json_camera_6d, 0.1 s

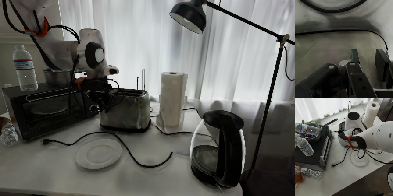R -206 54 707, 2 88 47, -95 -12 27, 26. Camera 403, 2 -95 -33
{"arm": {"position": [-0.206, 0.054, 0.707], "rotation": [-0.298, 0.452, -0.841, -0.954, -0.124, 0.272], "gripper": 0.026}}

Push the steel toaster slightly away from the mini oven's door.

{"arm": {"position": [-0.203, 0.049, 0.719], "rotation": [-0.313, 0.459, -0.831, -0.949, -0.122, 0.290], "gripper": 0.026}}
